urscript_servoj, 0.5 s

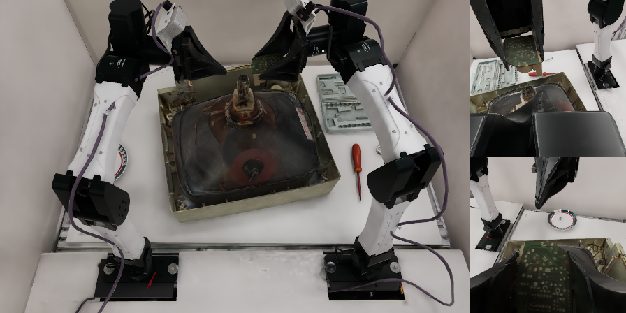R joints 19 107 121 -24 -82 -11, 344 -15 439, -19 98 -5, 98 19 0, 51. L joints -10 95 108 -22 86 11, 322 73 451, -12 -99 -1, -99 12 -3, 0. Camera -172 37 964, 48 1 -87, 0 -100 -1
servoj([0.3270, 1.8599, 2.1041, -0.4128, -1.4286, -0.1975]) # right
rq_move(111) # right
servoj([-0.1826, 1.6550, 1.8808, -0.3753, 1.5040, 0.1905]) # left
rq_move(255) # left

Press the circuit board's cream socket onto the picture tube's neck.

servoj([0.4041, 1.8785, 2.0771, -0.3128, -1.3530, -0.1518]) # right
rq_move(226) # right
